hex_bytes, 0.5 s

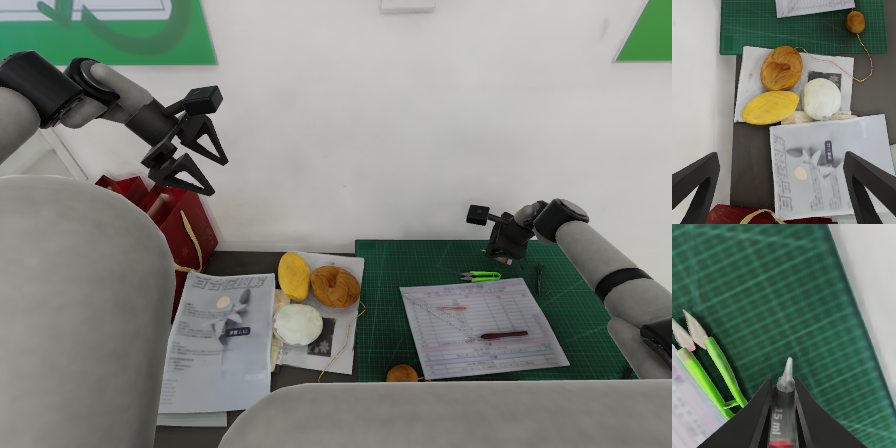R 365 629 516, -21 96 20, 44 -9 89, 14. L -205 327 440, 57 82 -2, -3 0 -100, 79. Base. Camera 678, -1 71 70, 100 2 0

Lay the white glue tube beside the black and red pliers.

80A7F67D680A8027F8EAF800800800800800800218800800800
